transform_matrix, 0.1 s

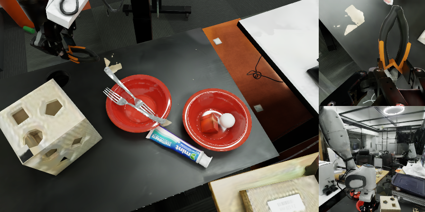R 508 -136 136, 0 -1 -100, 96 -27 1, 34. Camera 865 109 534, -45 -2 -89, -2 100 -1
matrix: 0.266 0.964 0.003 0.508 0.964 -0.266 -0.010 -0.136 -0.009 0.006 -1.000 0.136; gripper: 0.034

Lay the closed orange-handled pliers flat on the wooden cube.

matrix: 0.282 0.959 -0.006 0.547 0.959 -0.282 -0.001 -0.137 -0.003 -0.006 -1.000 0.175; gripper: 0.000
